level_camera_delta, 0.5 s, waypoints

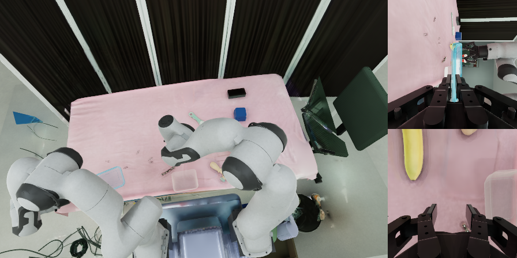R -91 1152 471, 14 99 -6, 6 -7 -100, 44. L -530 1129 292, 90 16 40, 15 -99 7, 7. Camera 1243, -2 88 48, 100 2 0

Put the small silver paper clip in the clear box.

R356506527497423511500 L500500500500500500493
